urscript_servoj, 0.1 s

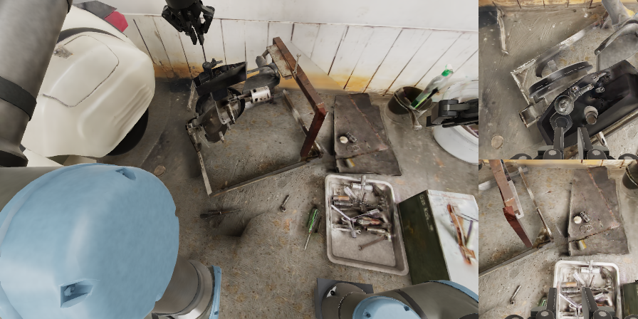R joints -74 -54 -111 -78 83 15, 372 -344 611, 47 0 -88, -1 -100 0, 26. L joints -84 -99 -70 -87 88 10, 624 199 623, 26 -2 -96, -8 -100 0, 16. Camera 73 1 943, 48 11 -87, 11 -99 -6
servoj([-1.2904, -0.9490, -1.9453, -1.3685, 1.4533, 0.2565]) # right
rq_move(181) # right
servoj([-1.4673, -1.7248, -1.2216, -1.5239, 1.5369, 0.1785]) # left
rq_move(208) # left

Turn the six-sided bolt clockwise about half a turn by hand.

rq_move(179) # right
servoj([-1.5006, -1.7659, -1.1843, -1.5244, 1.5480, 0.1523]) # left
rq_move(210) # left
